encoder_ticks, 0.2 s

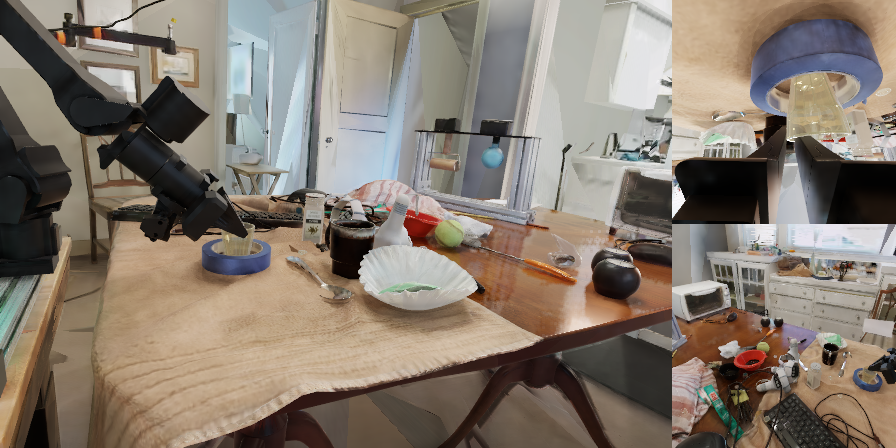R joints -26 63 17 3 -17 171, 279 -80 81, 76 -5 -65, 13 99 8, 5. Camera 124 -673 241, 46 86 -23, 89 -46 8
1752,2759,2243,2081,1855,3996,5

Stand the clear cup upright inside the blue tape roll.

1749,2801,2220,2147,1849,3996,0
